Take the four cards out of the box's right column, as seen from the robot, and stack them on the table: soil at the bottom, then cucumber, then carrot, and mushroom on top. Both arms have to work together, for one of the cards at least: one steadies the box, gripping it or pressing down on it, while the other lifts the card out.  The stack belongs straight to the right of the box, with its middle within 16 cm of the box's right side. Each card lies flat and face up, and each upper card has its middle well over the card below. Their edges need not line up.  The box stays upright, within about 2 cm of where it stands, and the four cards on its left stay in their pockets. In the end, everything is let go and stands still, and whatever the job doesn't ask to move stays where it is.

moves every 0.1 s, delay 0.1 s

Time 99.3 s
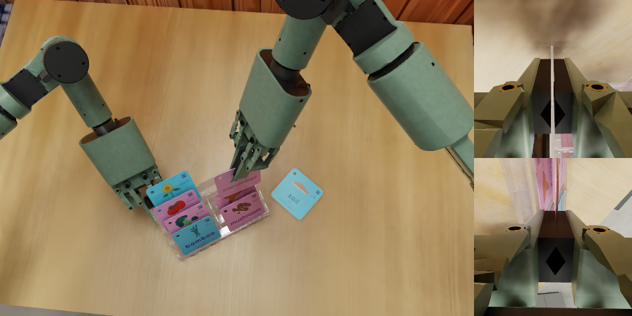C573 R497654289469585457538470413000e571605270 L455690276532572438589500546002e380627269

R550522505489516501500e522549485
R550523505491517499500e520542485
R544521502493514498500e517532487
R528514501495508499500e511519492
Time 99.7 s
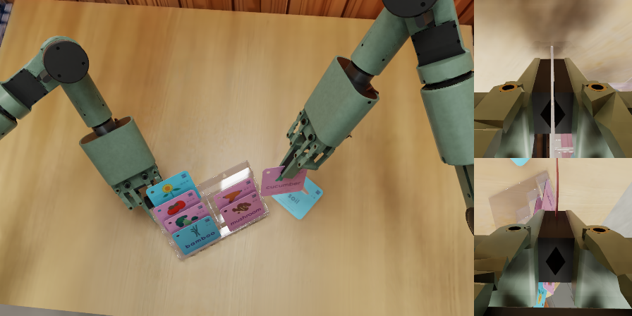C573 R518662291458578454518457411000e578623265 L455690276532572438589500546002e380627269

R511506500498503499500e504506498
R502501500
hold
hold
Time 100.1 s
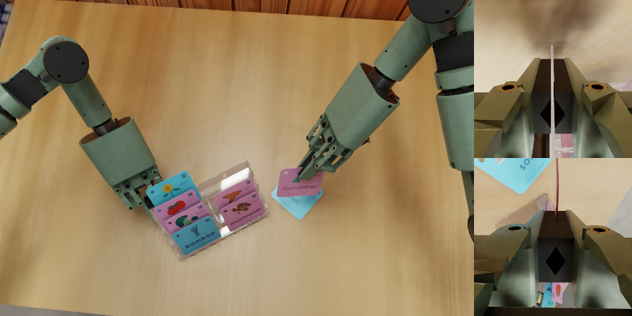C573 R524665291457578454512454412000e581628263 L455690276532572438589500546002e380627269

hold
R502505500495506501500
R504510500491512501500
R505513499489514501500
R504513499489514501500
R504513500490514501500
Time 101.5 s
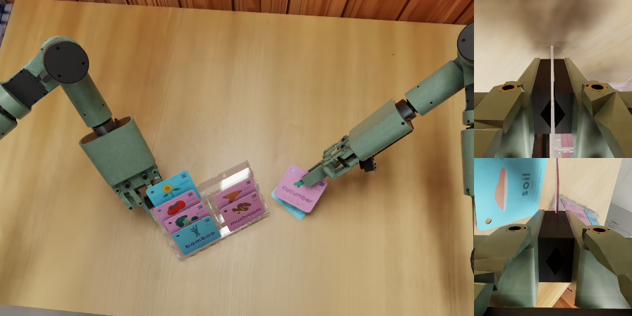C573 R527680291429557459473423441000e589644251 L455690276532572438589500546002e380627269

R500514500490514501500e510516483
R501514500490514501500
R501510499494508501500
R500507500
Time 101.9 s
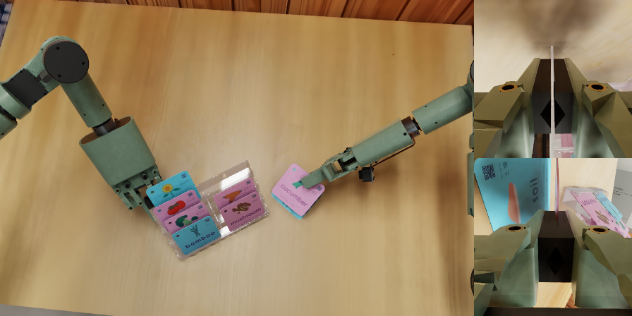C573 R527685291420550466465416459000e591649245 L455690276532572438589500546002e380627269

R500505501500500500514
R501504502500500500511
R503503503500500500519e512501503
R504503504500500500510e514501504
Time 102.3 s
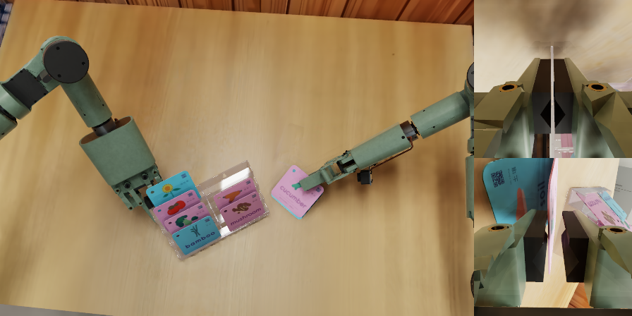C573 R527687291420549466465415460012e592650244 L455690276532572438589500546002e380627269

R505503506500500500509
R505502507
R507498508
R508495510
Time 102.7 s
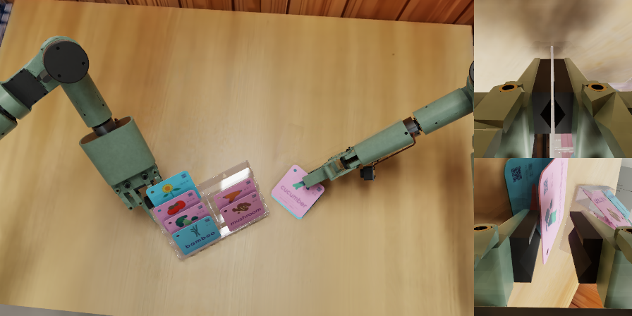C573 R529688294420549466465415461021e596649246 L455690276532572438589500546002e380627269

R505491506506493499509
R501488501511487499509
R499487500512486499515
R499487499512486499510
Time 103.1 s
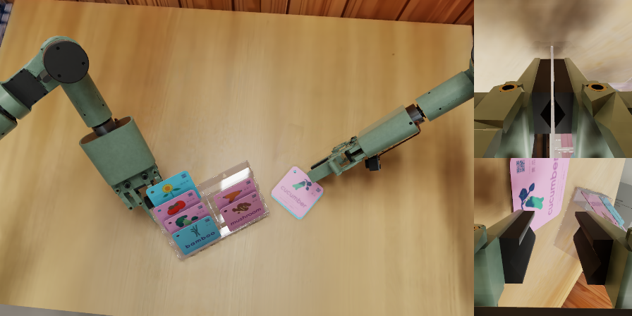C573 R531684296424553462470420448030e597645252 L455690276532572438589500546002e380627269

R497488499512486499507
R496488499512485498500
R496488498512486498500
R495488498512486499500
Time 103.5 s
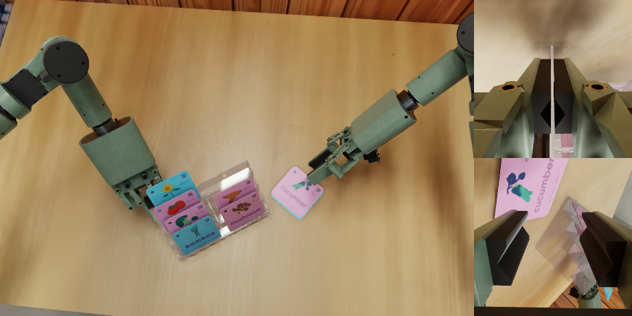C573 R529679295435562457482432429037e595640257 L455690276532572438589500546002e380627269

R494489497511485499500
R493489497512485498500
R493489497512486498500
R493490497512486499500
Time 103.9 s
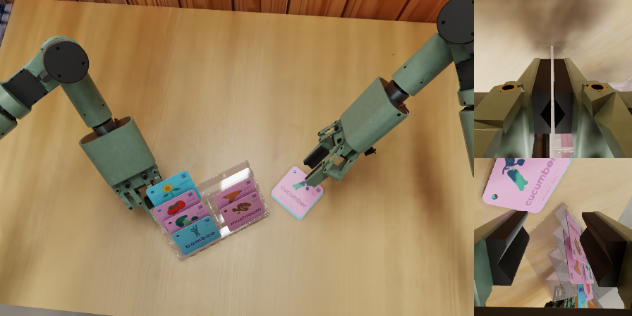C573 R527675293446572456497446416037e593636260 L455690276532572438589500546002e380627269

R492491497512485499500
R491491497512485499500
R495495498507492499500
hold
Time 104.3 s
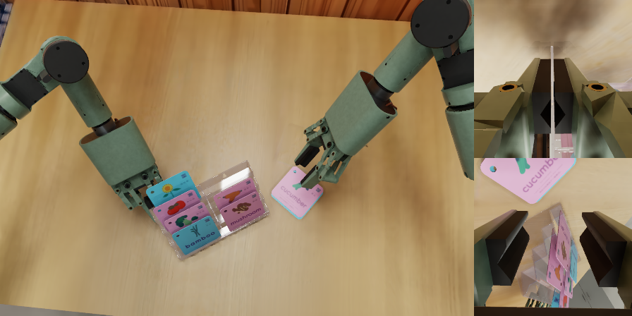C573 R524671292456580459515461409037e590632263 L455690276532572438589500546002e380627269

hold
hold
hold
R490497498502497500500e495496501
R466492494508490500500e483485505
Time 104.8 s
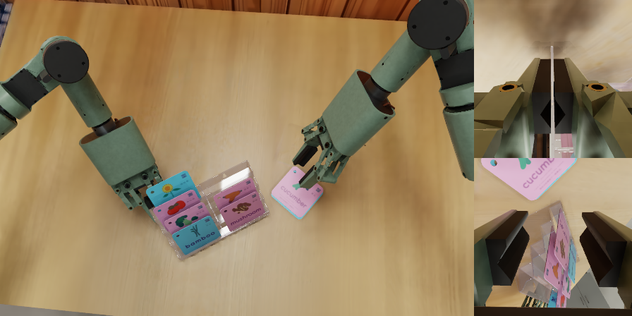C573 R523671292458581459516463409037e588630263 L455690276532572438589500546002e380627269

R443487488514482500500e472473508
R436485484517478499500e466466508
R445488485517480498500e469467506
R466493490512487498500e480478503
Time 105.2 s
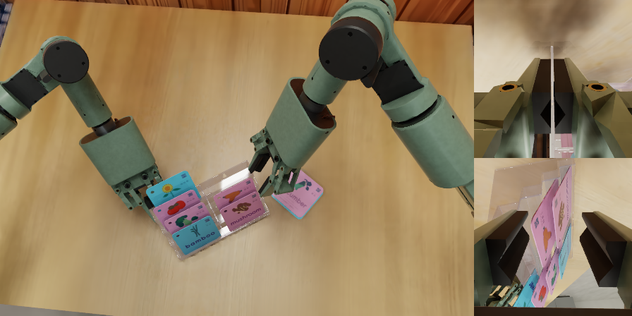C573 R501667287469589467539480410037e579621266 L455690276532572438589500546002e380627269

R487497496505495499500e492491501
R498499500
hold
hold
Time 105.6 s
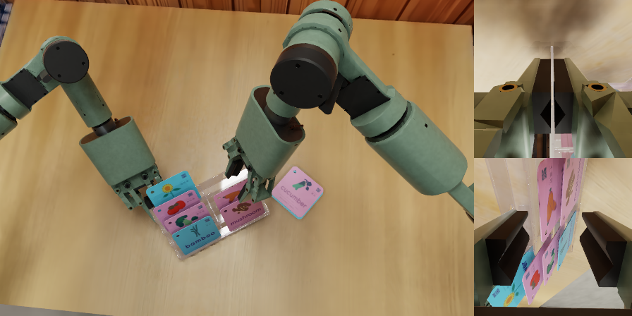C573 R494665285472592471546487412037e574616266 L455690276532572438589500546002e380627269

hold
R500504499
R499507499
R499508499
R499508498
R498510497e508501503
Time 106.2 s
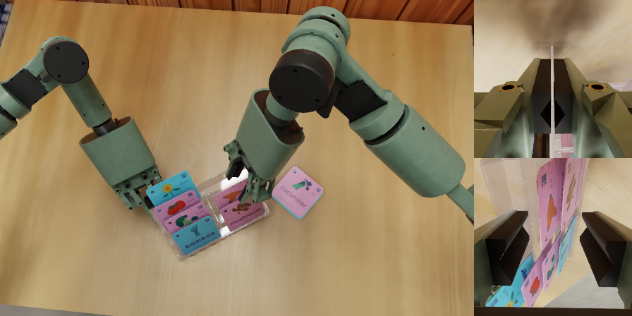C573 R495668285472592471545486412037e575617266 L455690276532572438589500546002e380627269

R497512496e509500504
R498509497
R499504499
R500502498500500500491
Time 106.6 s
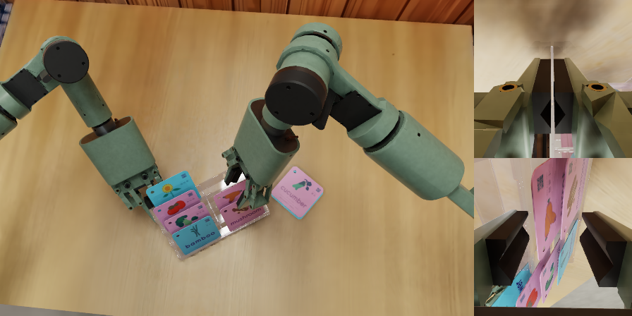C573 R494672284472592471546486412037e577618267 L455690276532572438589500546002e380627269

R502501496500500500491
R503500496499500500483e508498505
R503501496498500499491e507495507
R502501499496500497485
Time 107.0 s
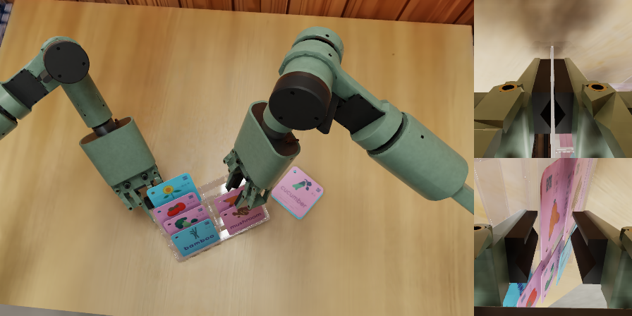C573 R494672283472591471545486412021e578618267 L456690276532572438589499546002e380627269

R500501501493500496492
R499500500495500498487
R501500499498500499494
hold
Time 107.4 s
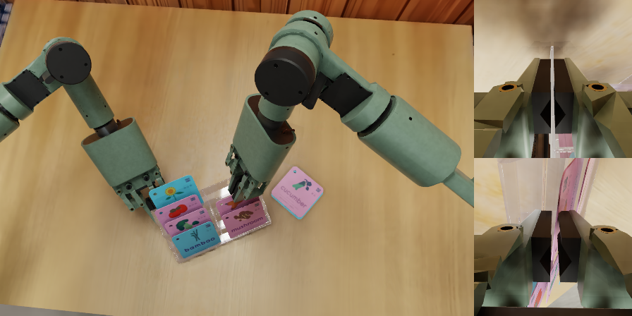C573 R494672283474590465545479413004e575613269 L456690275532572438589499545002e380627269

hold
hold
R500494501
R499488502
R499488502
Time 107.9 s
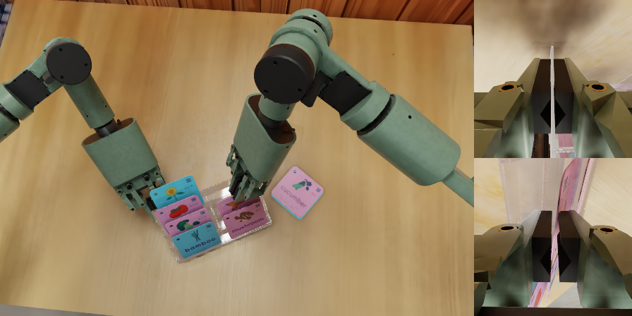C573 R494671283475590464544478413004e575612269 L457690275533572438589499546002e380627269

R498487503e502487508
R499486503e503485508
R499486505
R498486504
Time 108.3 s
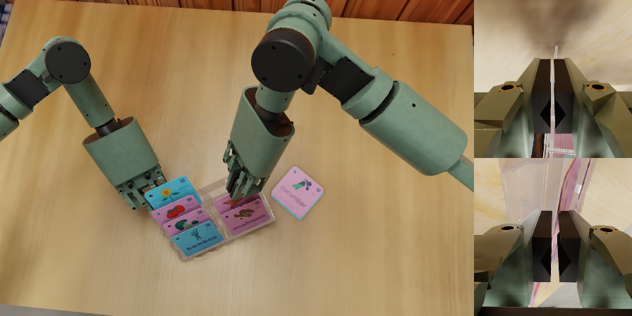C573 R493666283475590464545477414004e574607271 L457689276534572439589498546003e380627269

R499486503
R500486504 L498501499
R498486504
R498487503
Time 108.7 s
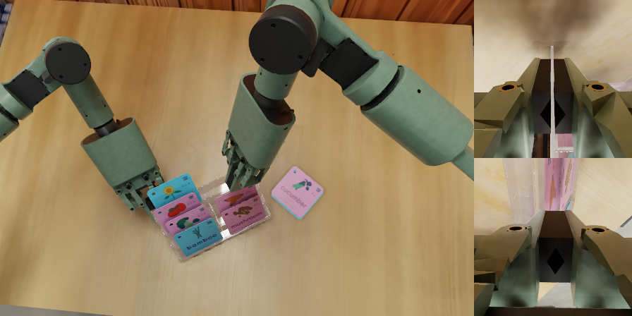C573 R493660286476590464545478413000e573603272 L456690275532572438589500546002e380627269

R499492501e503491505
R500498500e504495504
hold
hold
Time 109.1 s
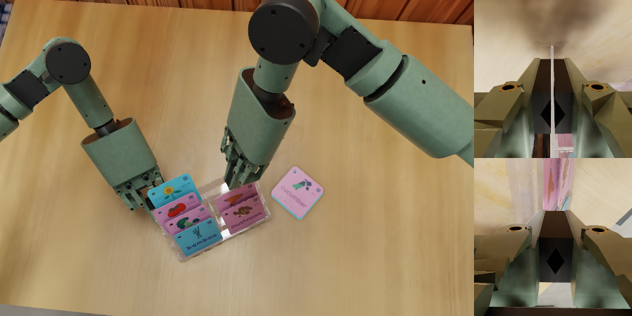C573 R493657285476590464545477414000e573600273 L456690275532572438589499546002e380627269

hold
R500504499502500499514
R501508498504500498510
R502509498504499497510
R502508498503499497510
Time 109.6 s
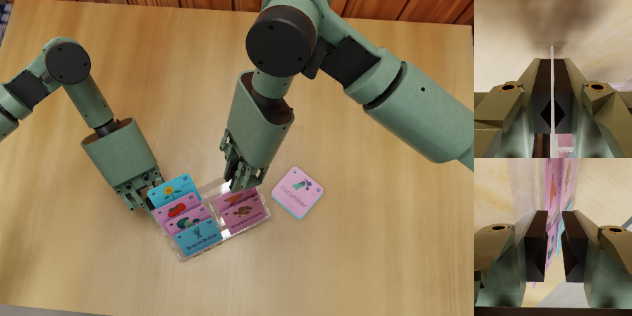C573 R493659286478592467545480413010e574601273 L456690275532572438589499546002e380627269

R501507498503500498509
R501507498503500499507e505500502
R501506498502499499500e504497503
R502505500502499498510
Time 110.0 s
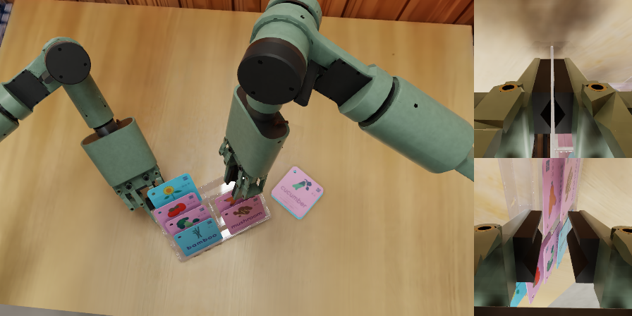C573 R494662284481594471545482412018e574602273 L456690275532572438589499546002e380627269

R501505500502500498510
R501505499502500499508
R501504499
R501504499501500499500
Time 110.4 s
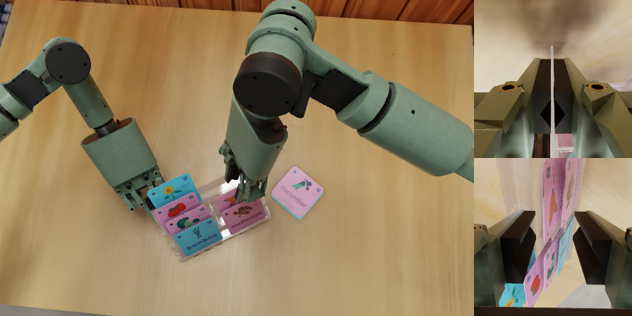C573 R494664284483595473545483412027e574602273 L456690275532572438589499546002e380627269

R501503499
R500503499501500499500e503495503
R500503499501500499511e503494504
R501502499501499499511
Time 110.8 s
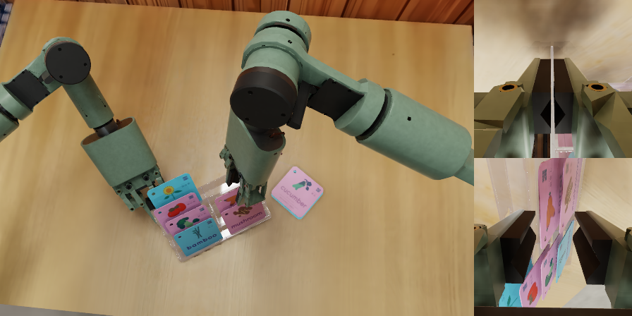C573 R494666283484595474544483412029e575602273 L456690275532572438589499546002e380627269

R501502500501500499508
R500502500
R500502499501500500500
R500502499502499500500
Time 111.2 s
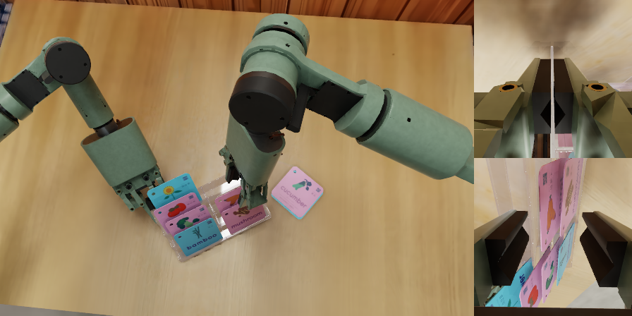C573 R494666284485596476544484412038e575601274 L456690275532572438589499546002e380627269

R501502500
R501503499501500499500e502495503
R500503499e501494503
R501502500
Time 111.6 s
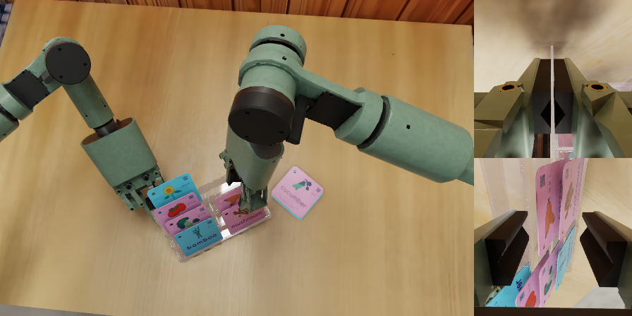C573 R495668283486596477545486412038e576601274 L456690275532572438589499546002e380627269

R501502500501500499500
hold
hold
hold
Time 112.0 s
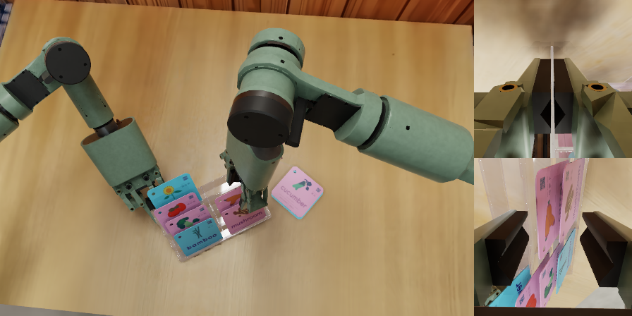C573 R495668283487597478544486412038e576601274 L456690275532572438589499546002e380627269

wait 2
R499501499
R499502499
R499503499
R499503499
R499502499
R499502499
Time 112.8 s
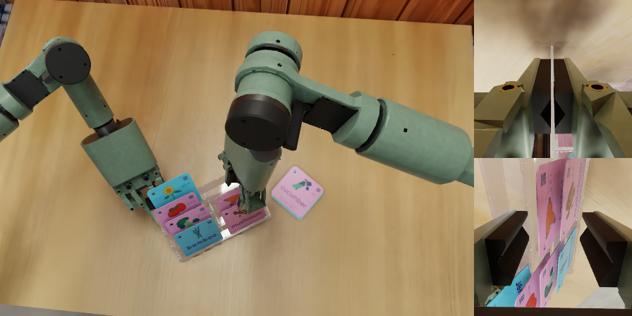C573 R494669283487597478545486412038e576601274 L456690275532572438589499546002e380627269

R499503499
R499502499e502495503
R499502499e503494503
R499502499
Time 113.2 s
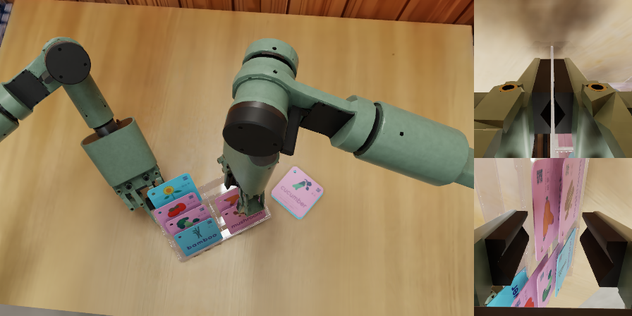C573 R494670282487597478545486412038e575601274 L456690275532572438589499546002e380627269

R500502500
R500502499
R500502499
R499502499
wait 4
R500502500
R500503500
